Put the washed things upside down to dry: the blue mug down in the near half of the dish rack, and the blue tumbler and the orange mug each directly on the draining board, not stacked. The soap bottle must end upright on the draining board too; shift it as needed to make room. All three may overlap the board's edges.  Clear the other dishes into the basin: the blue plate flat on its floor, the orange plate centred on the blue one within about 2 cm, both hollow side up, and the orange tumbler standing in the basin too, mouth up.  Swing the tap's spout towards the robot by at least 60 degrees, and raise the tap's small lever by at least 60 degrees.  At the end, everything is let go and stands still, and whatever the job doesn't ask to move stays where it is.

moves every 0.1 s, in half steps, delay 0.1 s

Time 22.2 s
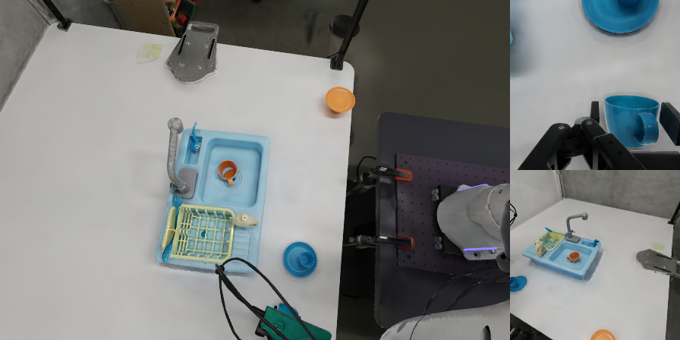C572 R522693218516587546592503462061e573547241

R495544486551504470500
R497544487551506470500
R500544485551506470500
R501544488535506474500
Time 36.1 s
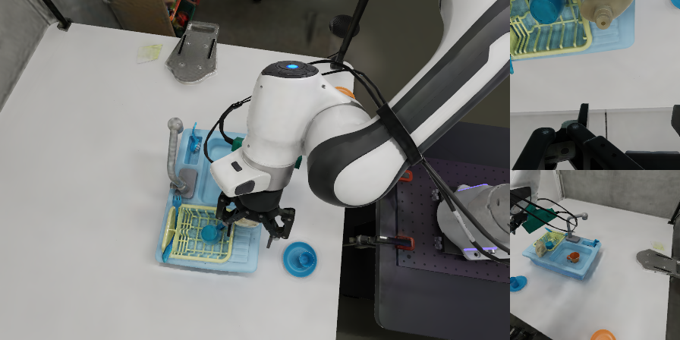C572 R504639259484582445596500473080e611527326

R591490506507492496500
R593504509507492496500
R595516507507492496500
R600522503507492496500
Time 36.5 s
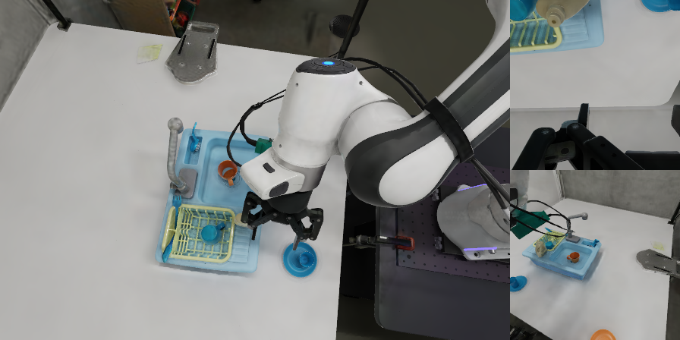C572 R517638258487582444597499476080e620525327

R579520505507494498500
R568538507508494500500
R558556508508494500500
R558572508508494502500
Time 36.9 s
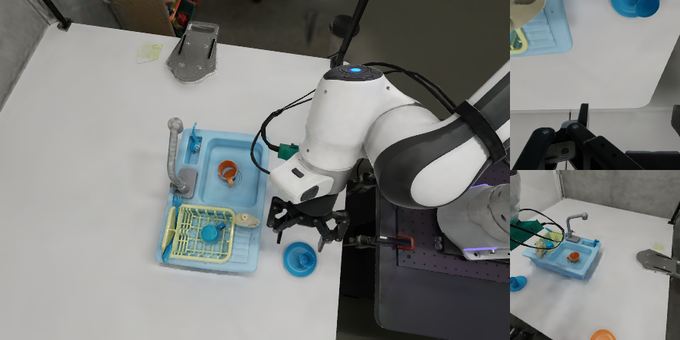C572 R527642257490581442598498479080e624524328

R543564511508496502500
R532574512508496502500
R520580509508496502500
R516594508508496502500
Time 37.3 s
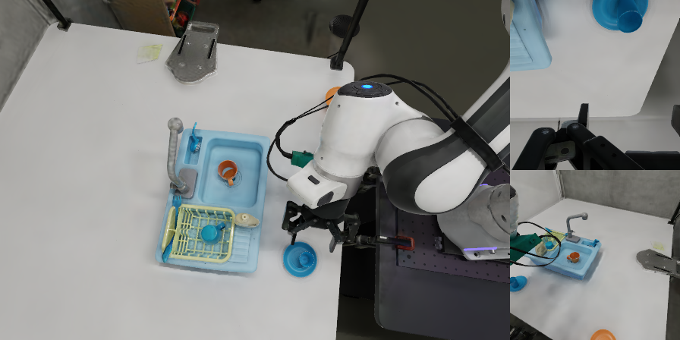C572 R534652258491581443598497480080e622526329

R511576505507496504500
R508578502505496503500
R504582501503496503500
R503590503
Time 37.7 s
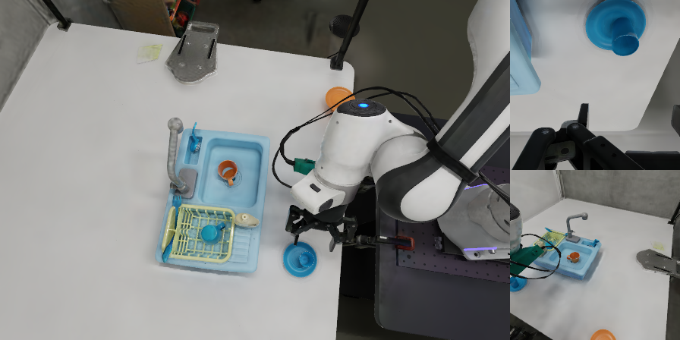C572 R537664258491582444598498481080e614530330

R500576502
R494570500
R491560502
R491556502
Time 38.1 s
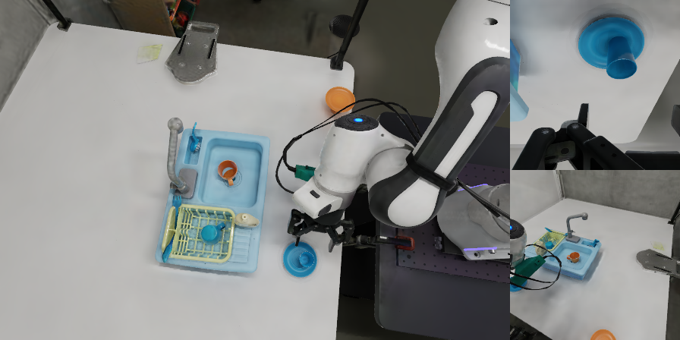C572 R538674258491582444598498481080e607535332

R493550502
R493542502
R491536502
R491532502
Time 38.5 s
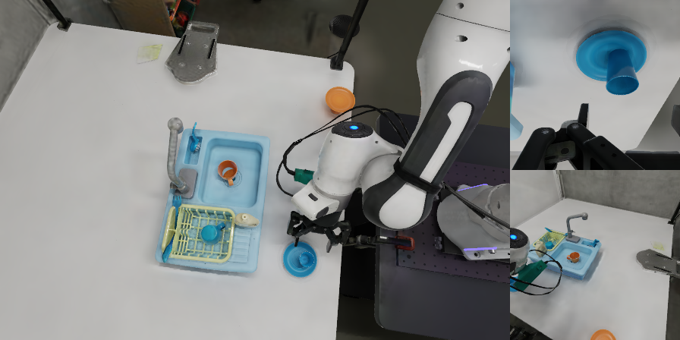C572 R539681258491582444598498481080e602540333

R493530502
R493528502
R493528502
R493522502
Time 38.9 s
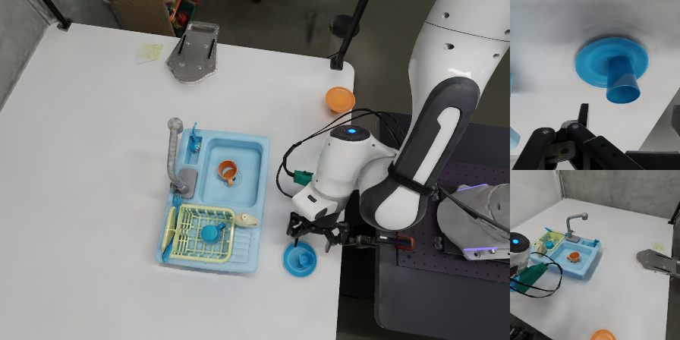C572 R539684258491582444598498481080e600542333

R493518502
R493512504
R493510504503496503500
R493508504503496503500
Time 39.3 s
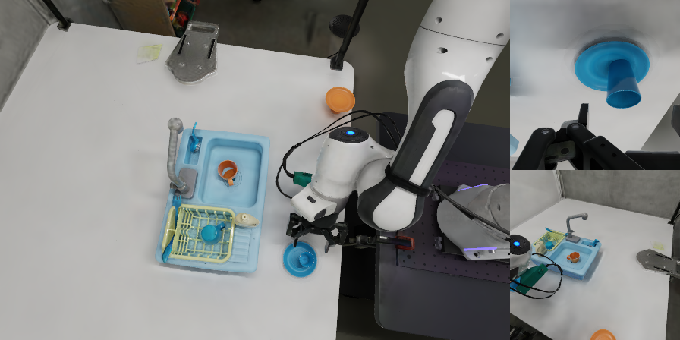C572 R539684258491582444598498481080e599543334

R495508505
R495508503
R496506501
hold
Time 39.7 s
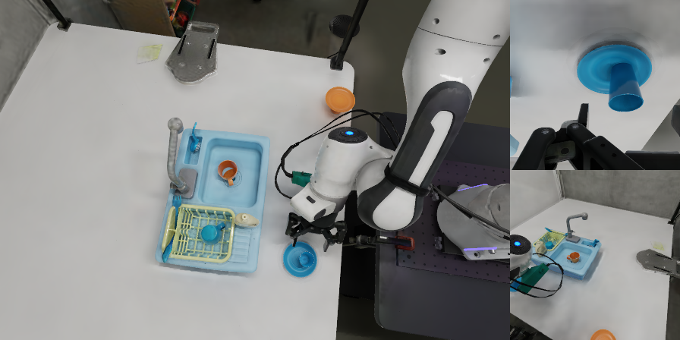C572 R538685258491583445599500483080e598544333

hold
hold
hold
hold
R501514494
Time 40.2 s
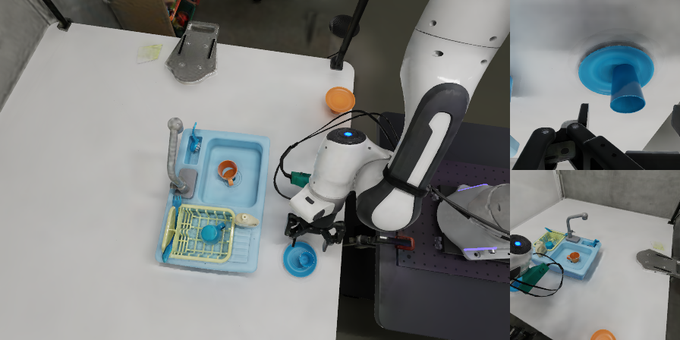C572 R538686258491583445599500483080e597545333

R503532488
R503544480
R499548473
R497544472
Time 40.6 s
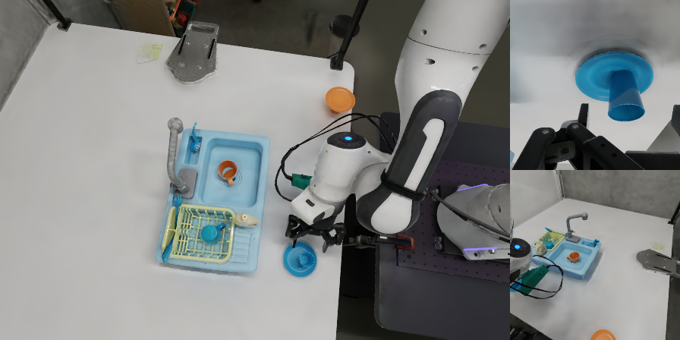C572 R539690257491583445598500483080e594547333

R493534478
R494528484
R495522488
R497520489
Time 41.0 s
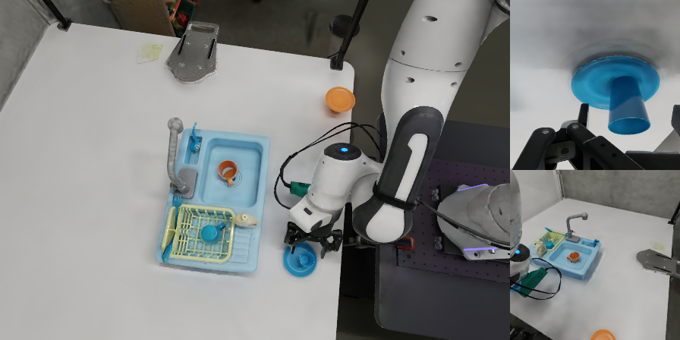C572 R538695253491583445598499483080e589552331

R497518489
R497518487
R497518487
R499512489
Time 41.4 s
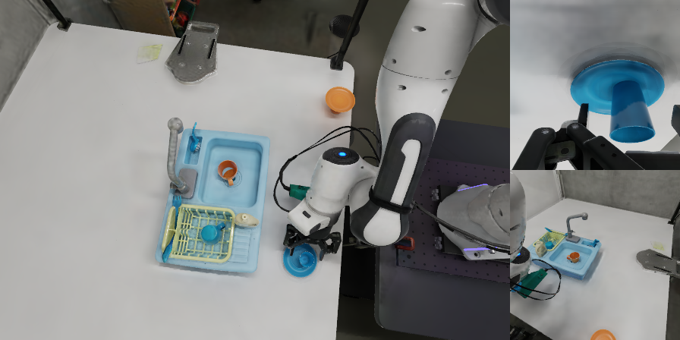C572 R538698252491583445598500483080e587554331

R498508493
R499504498
hold
hold
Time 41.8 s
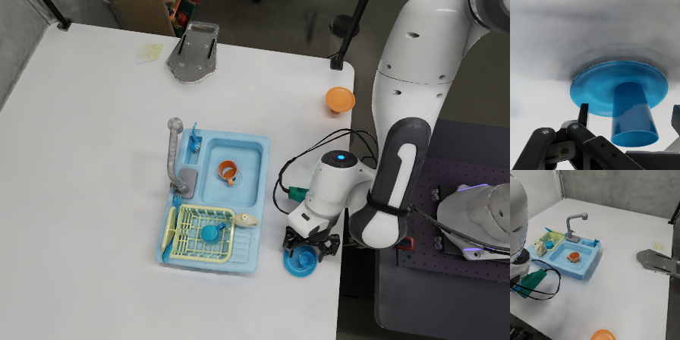C572 R537698251491583445598500483080e586555331

hold
hold
R500500498500500498460
R500500498500500498460
R500500498500500498460
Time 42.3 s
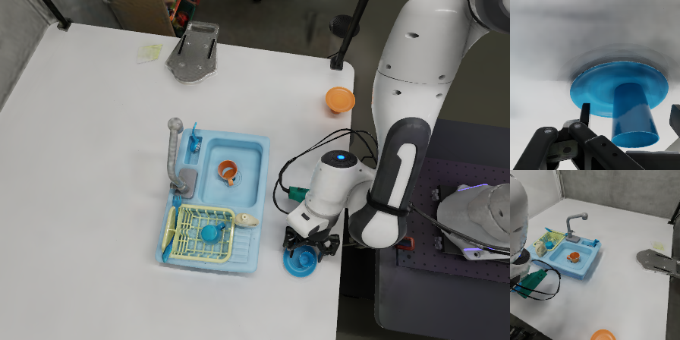C572 R537699251491583445598499482067e586556331

R500500500500500500460
R502500500500500500460
R501500502500500500460
R501500502500500500462
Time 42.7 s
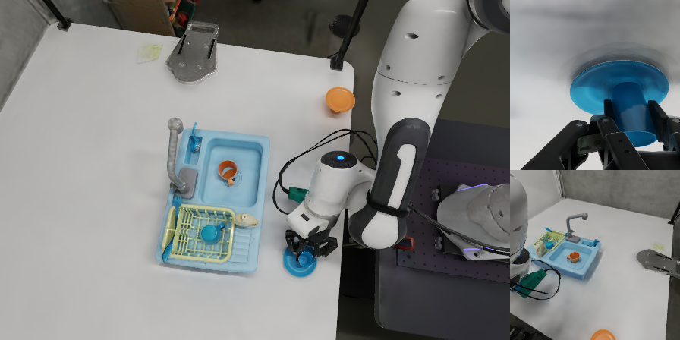C572 R537699251491583445598499482038e585555330

R501500502500500500462
R501500502500500500462
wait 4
R500480500502500499490
R500462498
R495446486518502492490
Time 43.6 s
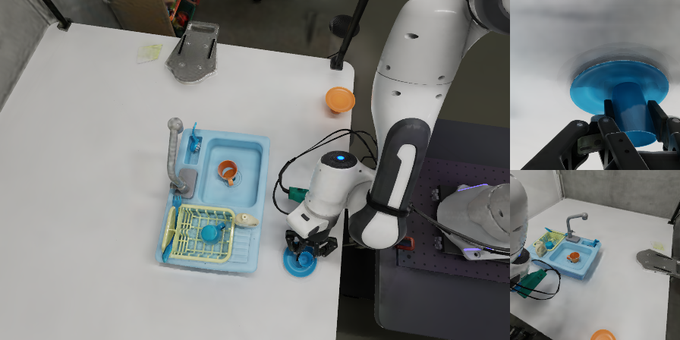C572 R537698251491583445598499482038e584553328

R492432473532502487490
R491432461546502481490
R487432453557502479490
R486440455563502479490
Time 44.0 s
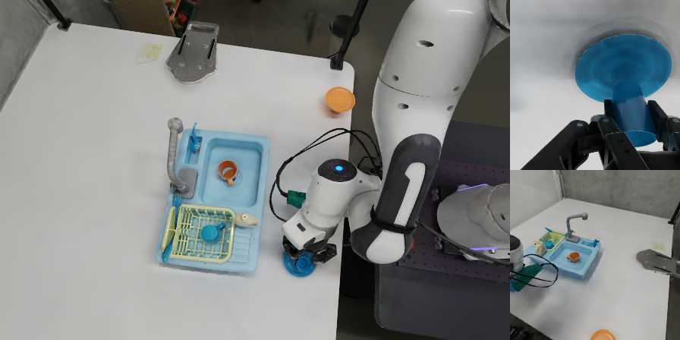C572 R535693245497592460598494480038e580540306

R483444463563504481490
R478450466562506483490
R475458467560508482490
R480470466558510482490
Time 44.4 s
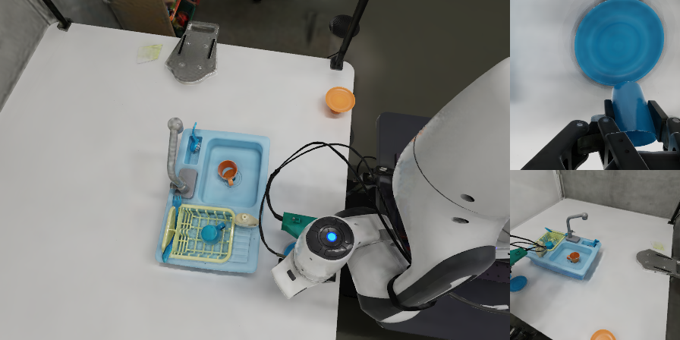C572 R532688239505599486597492477038e579528275

R481480462556510483490
R482490465556510483490
R481500468556510483490
R479510470556508481490
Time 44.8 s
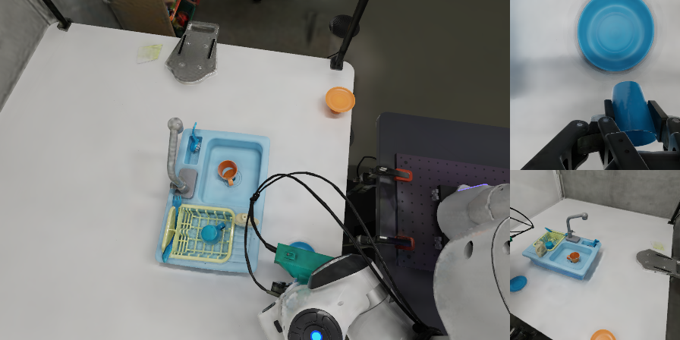C572 R529683231513598516595492470038e584527251

R477520467558508482490
R476530465558508482490
R476536463560508484490
R474544463560506484490
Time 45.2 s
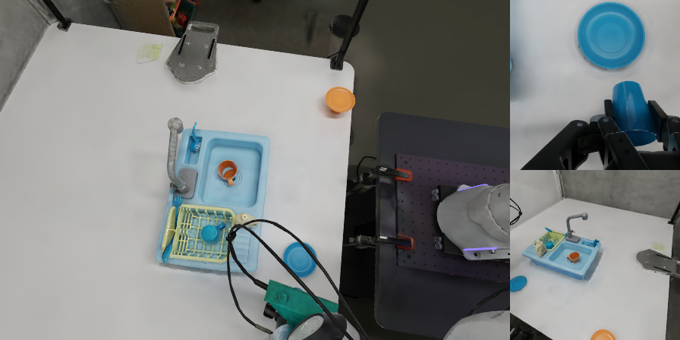C572 R527684225521588541593494464038e582537238

R473550460562506485490
R473558460559506486490
R474564463555504487490
R480558472542504488490
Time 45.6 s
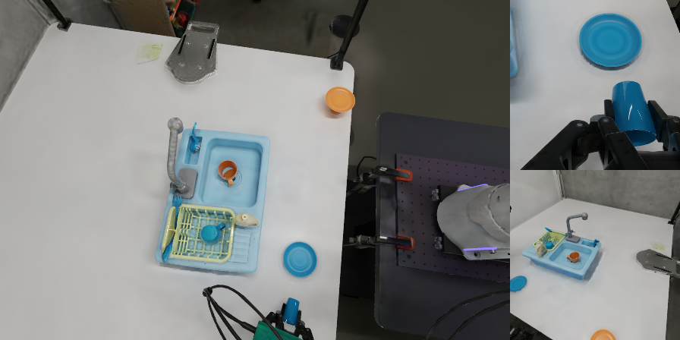C572 R524687220527575561592499462038e579551227

R486558482529502491490
R492554492518502492490
R496546499512502495490
R502536500510502494490
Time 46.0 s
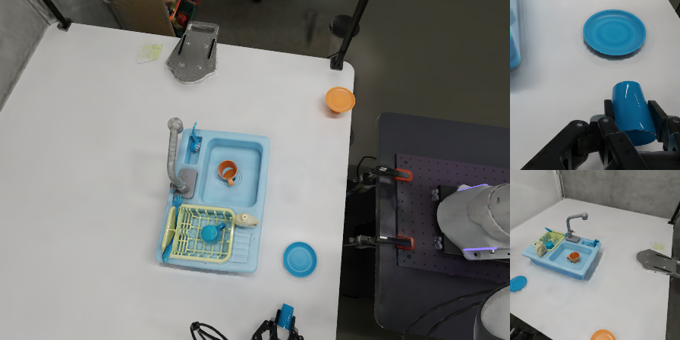C572 R521694217528568568592501461038e577567221

R506532501510502494490
R510528501508502494490
R512530501508502494490
R514530501508502494490
